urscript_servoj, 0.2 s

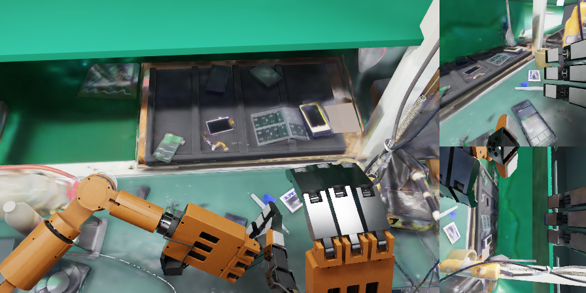R joints 87 -77 -137 -103 33 -63 -51, 303 -122 318, 73 23 -65, -58 71 -40, 85, tips -132 -41 141, -189 -138 129, -164 -167 129, -139 -192 114. L joints -124 -77 -44 88 -97 -72 -50, 385 -5 118, 86 0 -52, 16 -95 27, 84, tips -131 50 137, -174 143 127, -152 174 124, -124 198 113. Camera 66 14 938, 54 -3 -84, -6 -100 0
servoj([1.5125, -1.3417, -2.3890, -1.8047, 0.5761, -1.0989, -0.8815]) # right
rq_move(66) # right
set_thumb([-0.132, -0.041, 0.141]) # right
set_index([-0.189, -0.138, 0.129]) # right
set_middle([-0.164, -0.167, 0.129]) # right
set_ring([-0.139, -0.192, 0.114]) # right
servoj([-2.1656, -1.3368, -0.7623, 1.5380, -1.6867, -1.2619, -0.8687]) # left
rq_move(78) # left
set_thumb([-0.131, 0.050, 0.137]) # left
set_index([-0.174, 0.143, 0.127]) # left
set_middle([-0.152, 0.174, 0.124]) # left
set_ring([-0.124, 0.198, 0.113]) # left

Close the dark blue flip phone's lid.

rq_move(68) # right
set_index([-0.189, -0.137, 0.129]) # right
set_middle([-0.164, -0.167, 0.130]) # right
servoj([-2.1253, -1.2797, -0.8033, 1.6681, -1.6804, -1.2867, -0.9301]) # left
rq_move(80) # left
set_index([-0.173, 0.143, 0.127]) # left
set_ring([-0.124, 0.197, 0.113]) # left
